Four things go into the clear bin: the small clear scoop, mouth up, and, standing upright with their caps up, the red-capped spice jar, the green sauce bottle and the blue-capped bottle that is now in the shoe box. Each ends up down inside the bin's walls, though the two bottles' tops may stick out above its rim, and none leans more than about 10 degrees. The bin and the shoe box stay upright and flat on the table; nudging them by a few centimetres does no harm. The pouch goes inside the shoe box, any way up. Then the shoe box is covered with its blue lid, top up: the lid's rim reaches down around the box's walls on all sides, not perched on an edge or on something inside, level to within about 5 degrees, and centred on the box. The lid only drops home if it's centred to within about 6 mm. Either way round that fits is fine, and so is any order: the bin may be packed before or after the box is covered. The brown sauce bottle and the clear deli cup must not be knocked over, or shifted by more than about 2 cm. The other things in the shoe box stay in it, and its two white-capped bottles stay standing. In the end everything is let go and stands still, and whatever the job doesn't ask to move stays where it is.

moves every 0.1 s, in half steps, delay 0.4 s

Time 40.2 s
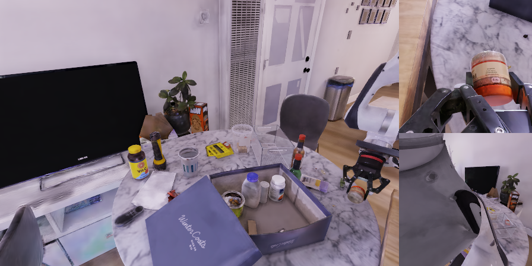C527 R638635381442560444430499571046e654487368

R441430553516514464490
R444454556518514464490
R446464562520516464490
R448468562520516464490
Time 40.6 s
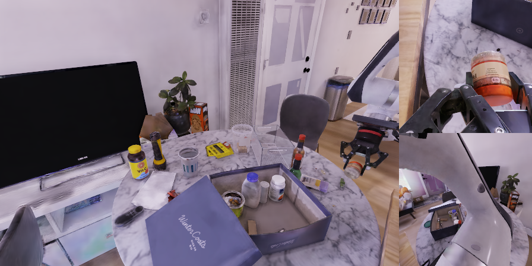C527 R633614389446568450432501574046e651474352

R449466566520516466490
R447464570520516466490
R448462574521518468490
R446462578521518468490
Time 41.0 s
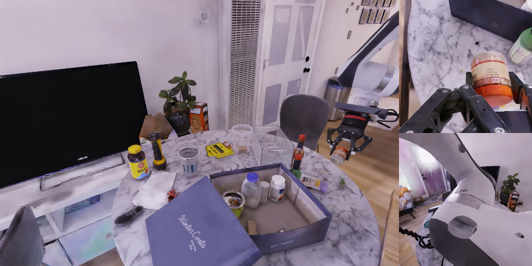C527 R626607398455578458436504577046e648468343

R444462580521518468490
R444462578521516468490
R442462581521516468490
R441462583523516469490
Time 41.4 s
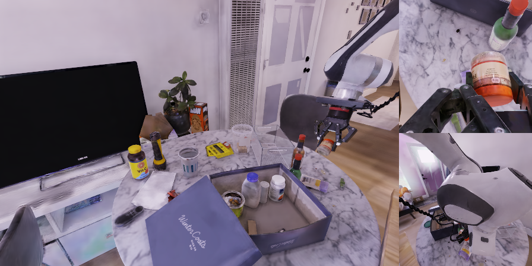C527 R619603408466588467441507580046e645467339

R441466583523518469490
R439470585521518472490
R437474587521518472490
R435476588521516472490
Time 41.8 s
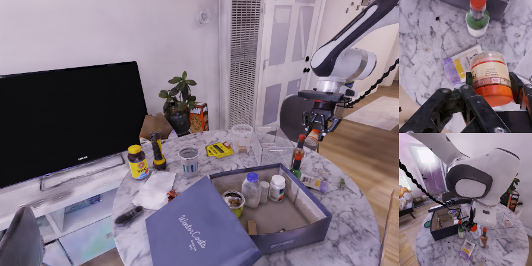C527 R612598421482596479448509585046e642467338

R433476590521516472490
R431476590521516472490
R431474586519516474490
R433484588519516472490
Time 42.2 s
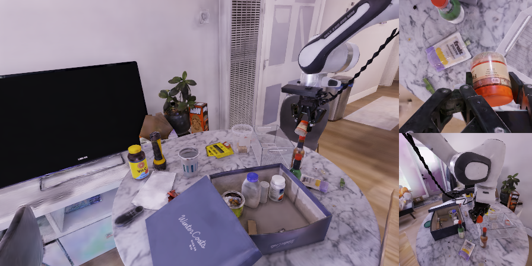C527 R606592432496599489455508589046e639468339

R435494590519516470490
R441504583517516472490
R450534574516514478490
R461556563512512483490
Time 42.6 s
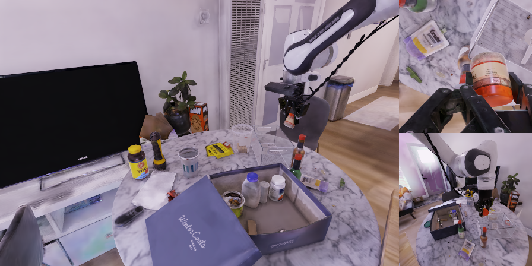C527 R598588444511599499461505592046e633471345

R473560547509510487490
R479560532507506491490
R482550522506504497490
R481542514506504499490
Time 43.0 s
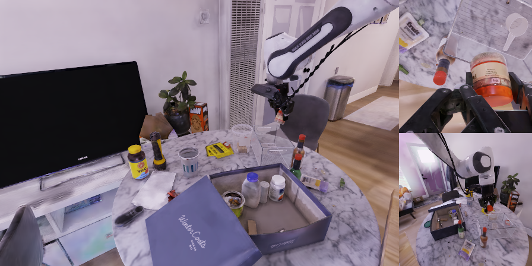C527 R593590455525597506466502594046e627478352

R481532512506502501490
R479526510508502503490
R477520509508502503490
R477518509506502503490
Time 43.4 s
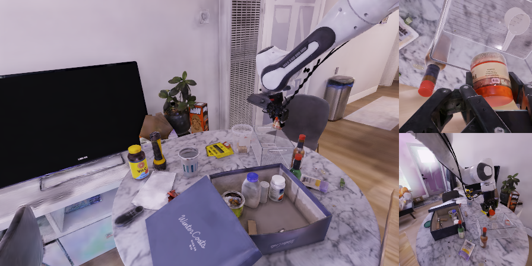C527 R593599459530595506469504595046e622484358

R477518507506500503490
R477518507506500503490
R477518507506500503490
R476514505506502503490
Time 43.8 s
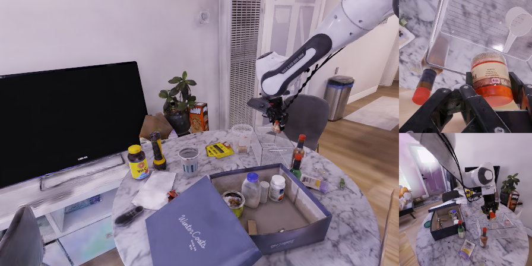C527 R594604460531595506470504595046e621486360

R476508505506502503490
R476504505506502503490
R474500505506500503490
R474500505506500503490
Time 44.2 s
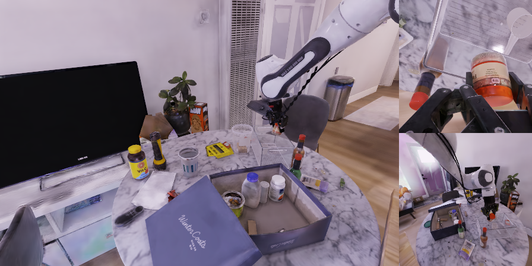C527 R594607460531595506469504595046e621487361

R474500505506500503490
R478500504506500503490
R486500502
R496500500
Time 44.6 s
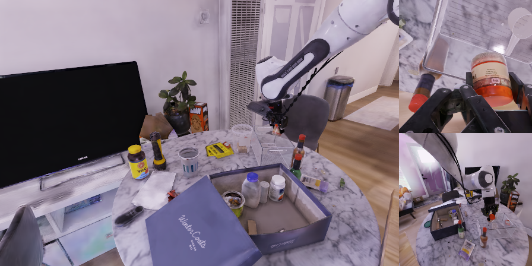C527 R594608460531595506470504595046e620488361

hold
R504500500
R504500498
R502500496
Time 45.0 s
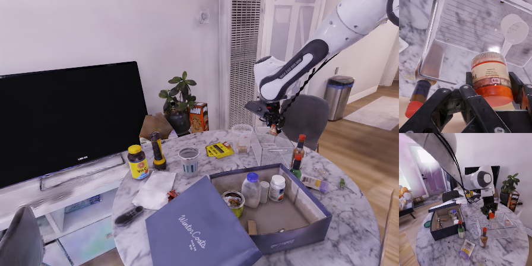C527 R591607461530595509469501595046e620488361

R502502496
R502500496
hold
hold
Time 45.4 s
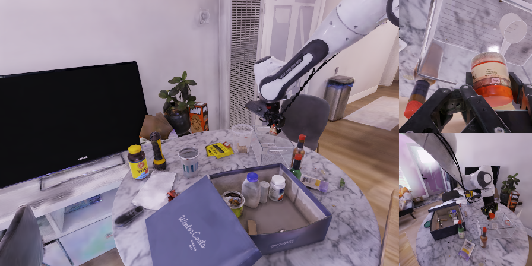C527 R591607461530595509470500595046e620488361

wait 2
R504508500502500496490
R506520501501500492490
R508538503503502492490
R509554505503502492490
R509566509501502494490
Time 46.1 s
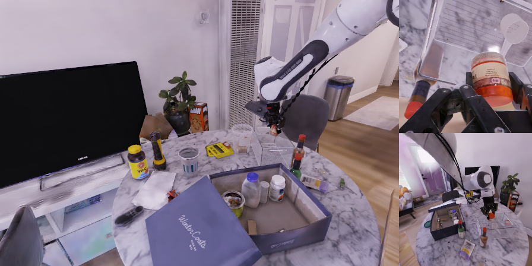C527 R591608461530595509470500595046e619488361

R509570509
R509568511
R507564513
R508562515
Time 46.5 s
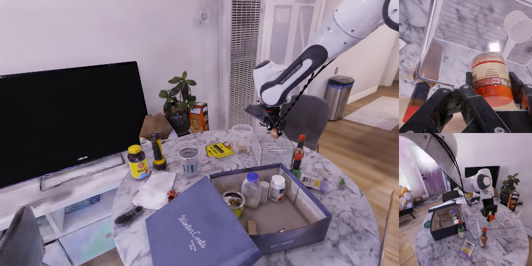C527 R593612461533594510470500595046e618490362

R506562515
R506564517
R506562517
R502546518
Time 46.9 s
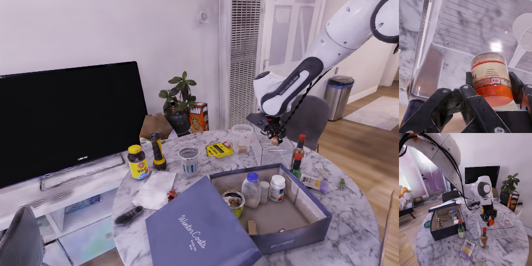C527 R594622460534594510470501595046e617494365

R502540520
R500534520
R500532520
R500526518
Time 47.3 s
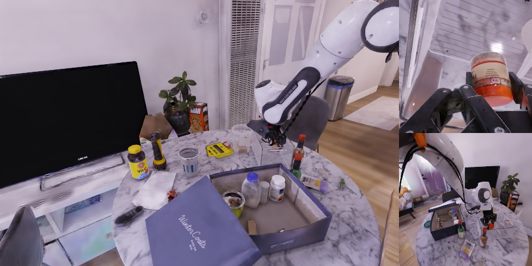C527 R596631460534594509470501595046e615498367

R500524516
R500522516
R500524516
R500520516
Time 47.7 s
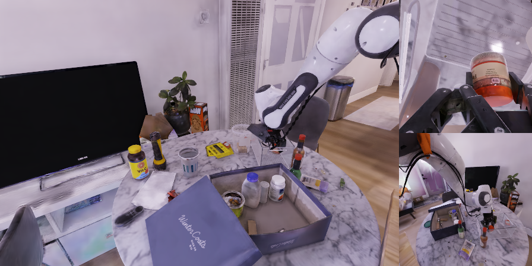C527 R597635461534594510470501595046e614501369

R500522516
R500522516
R500518516
R498514516
